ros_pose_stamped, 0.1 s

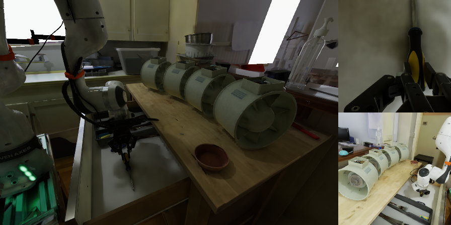R 316 -113 -160, -14 -43 -89, -96 27 2, 25. Camera 141 -597 321, 60 66 -45, 75 -66 3
pose: {position: {x: 0.3161, y: -0.1131, z: -0.1598}, orientation: {x: 0.591, y: -0.773, z: 0.130, w: 0.189}}
gripper: {position: 0.0253}

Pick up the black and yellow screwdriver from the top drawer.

pose: {position: {x: 0.3365, y: -0.1128, z: -0.1655}, orientation: {x: 0.596, y: -0.771, z: 0.136, w: 0.179}}
gripper: {position: 0.0000}
